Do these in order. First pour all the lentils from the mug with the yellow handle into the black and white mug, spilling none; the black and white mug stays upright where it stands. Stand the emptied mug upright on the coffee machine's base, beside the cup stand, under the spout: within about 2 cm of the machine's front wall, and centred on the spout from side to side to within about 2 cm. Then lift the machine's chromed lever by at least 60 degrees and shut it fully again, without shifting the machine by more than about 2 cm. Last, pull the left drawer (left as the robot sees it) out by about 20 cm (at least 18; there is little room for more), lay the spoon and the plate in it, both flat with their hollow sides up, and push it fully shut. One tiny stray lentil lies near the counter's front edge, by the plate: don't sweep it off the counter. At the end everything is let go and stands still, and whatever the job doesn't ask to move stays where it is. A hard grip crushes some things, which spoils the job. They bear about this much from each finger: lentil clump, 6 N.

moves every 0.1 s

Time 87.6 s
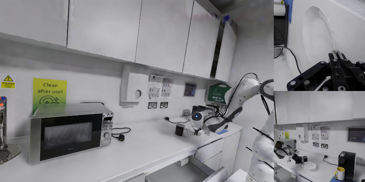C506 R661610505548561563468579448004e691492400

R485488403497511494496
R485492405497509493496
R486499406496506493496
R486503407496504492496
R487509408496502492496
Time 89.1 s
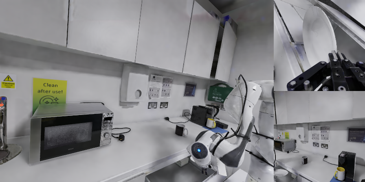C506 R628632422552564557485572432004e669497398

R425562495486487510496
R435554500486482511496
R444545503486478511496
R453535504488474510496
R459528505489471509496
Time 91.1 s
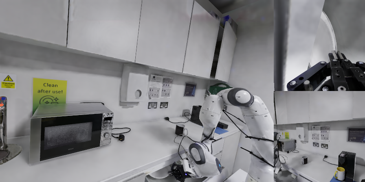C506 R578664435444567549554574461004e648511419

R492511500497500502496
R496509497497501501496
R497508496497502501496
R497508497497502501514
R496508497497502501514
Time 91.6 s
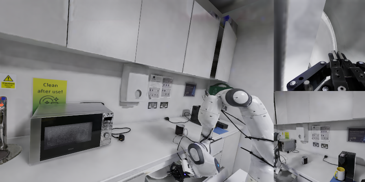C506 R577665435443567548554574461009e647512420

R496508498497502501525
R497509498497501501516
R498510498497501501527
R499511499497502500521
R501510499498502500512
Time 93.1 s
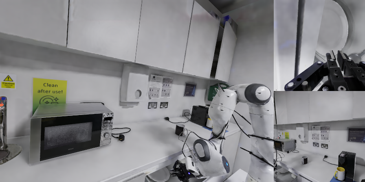C506 R577649420450569553550573452008e658502407

R508446432497511495487
R514454428494511495500
R518460425492511495500
R520469429491510496500
R521475435492509496500
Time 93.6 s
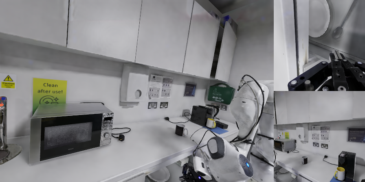C506 R580634392462576554544565439000e671496393

R517483454494507497500
R513489470496505497500
R508494485498503498500
R505498493
R503499496
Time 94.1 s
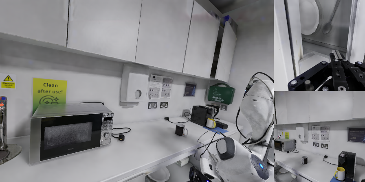C506 R584631383466578552541562433000e677495389

R503499496
R503499496
R503499496
R502499496
R501498496
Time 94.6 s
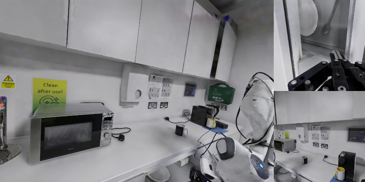C506 R584631382467579552542561433000e677495389

R500498497
hold
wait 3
R504505494499500499500
R508511487497500498500
R515528477495500497500
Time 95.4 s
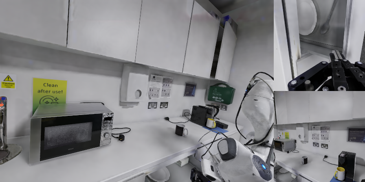C506 R585631380468579551543561433000e676495389

R520544470494500496500
R516556478495501497500
R509561489497501498500
R500552499
R493541504498502500500
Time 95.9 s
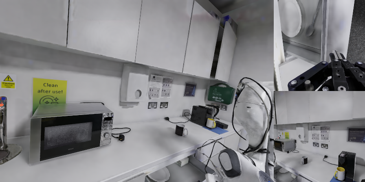C506 R590644375469581550546558433000e665498391

R489528507498502501500
R488520508499502502500
R488514510499502503500
R487512511500501503500
R481511523502501504500
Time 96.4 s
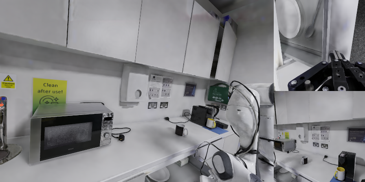C506 R587649378469581550545559433000e658502394

R474510537505501506500
R465509553509502508500
R458509564511503509500
R455509569511503509500
R455509570511502509500
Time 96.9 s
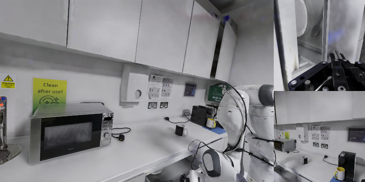C506 R576650396463571559540570441000e652505398

R455509569511502509500
R457509567511502509500
R463510557509502508500
R468511548507501507500
R477512534503501505500
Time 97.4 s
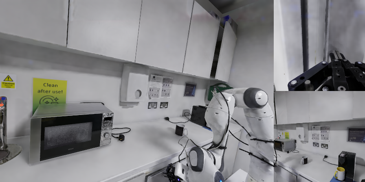C506 R563649417458559569534581452000e645510403

R483512524501501504500
R487512518499500503500
R489512516
R490512516
R490512516
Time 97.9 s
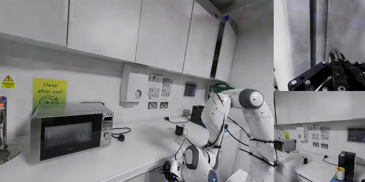C506 R559649422457557570532582453000e643512404

R491512514
R493512512
R494512511
R493512511
R499510503
R504508495
R511501483
R519495471
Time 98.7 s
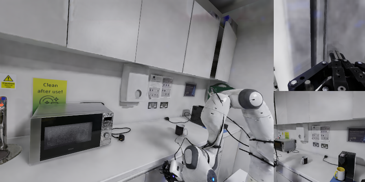C506 R558649422457557570532582453000e643512405

R525482465498500501540
R530470464499500501540
R526470474499500501540
R523474485500500501540
R518485496500500500540
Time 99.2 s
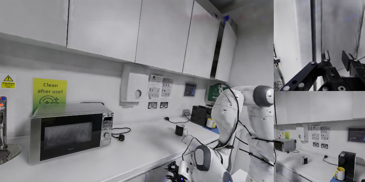C506 R563641409456558569530582451030e650506399

R514495501500500499540
R511502502500500499540
R509506501499499499540
R508506501499499499530
R508506501499499499521
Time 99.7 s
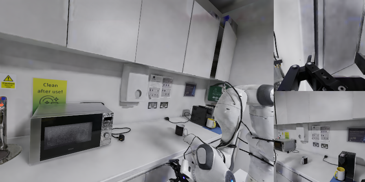C506 R566639409457557570530582452080e653504398

R506505501499499499512
R503503500
hold
hold
hold
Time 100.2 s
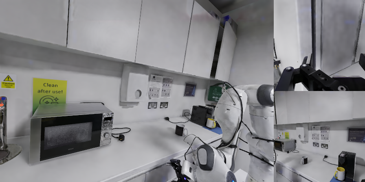C506 R567640409457558570532582452088e653504398

hold
hold
hold
hold
hold
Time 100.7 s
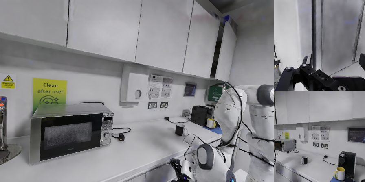C506 R567640409457558569532582452088e653504398

hold
hold
hold
hold
hold
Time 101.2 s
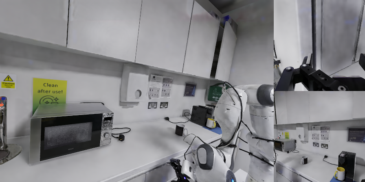C506 R567640409456558569531582451088e653504398

hold
hold
hold
hold
hold
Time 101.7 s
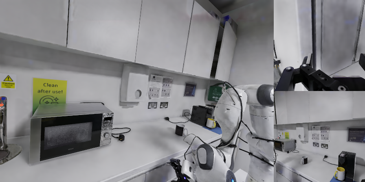C506 R567640409456558569531582451088e653504398

done
